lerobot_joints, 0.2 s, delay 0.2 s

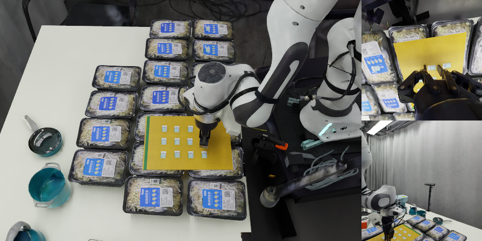R joints 15 9 1 -148 -1 157 23, 426 126 88, -1 0 -100, 10 100 0, 41. Camera 485 667 1036, 2 -54 -84, -100 -4 0
{"j1.pos": 15.5, "j2.pos": 8.6, "j3.pos": 0.7, "j4.pos": -147.9, "j5.pos": -0.5, "j6.pos": 156.9, "j7.pos": 22.6, "grip.pos": 46}

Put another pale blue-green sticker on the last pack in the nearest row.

{"j1.pos": 15.7, "j2.pos": 10.7, "j3.pos": 0.7, "j4.pos": -147.5, "j5.pos": -1.1, "j6.pos": 159.2, "j7.pos": 23.0, "grip.pos": 46}
